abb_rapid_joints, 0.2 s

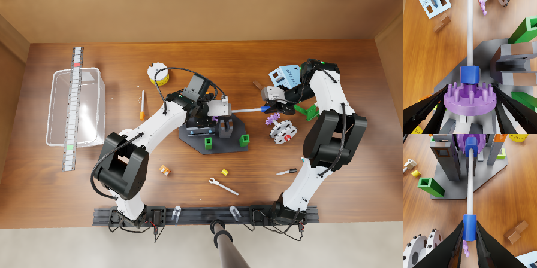R joints -13 122 98 -78 -35 -109, 377 -228 104, -6 61 -79, 100 7 -2, 20. L joints -29 109 78 -32 17 56, 364 -26 100, 22 -49 -85, -97 -6 -22, 72. Camera 29 18 894, 30 0 -95, -1 -100 -1
T_ROB_R: MoveAbsJ [-12.9,122.3,98.4,-78.1,-34.9,-109.5], vmax, fine, tool0;
T_ROB_R: g_MoveTo 20.1;
T_ROB_L: MoveAbsJ [-29.4,109.1,78.2,-31.7,17.3,55.5], vmax, fine, tool0;
T_ROB_L: g_MoveTo 72.0;

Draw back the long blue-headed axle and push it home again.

T_ROB_R: MoveAbsJ [-12.6,122.5,98.2,-78.2,-36.3,-109.9], vmax, fine, tool0;
T_ROB_R: g_MoveTo 14.9;
T_ROB_L: g_MoveTo 31.3;
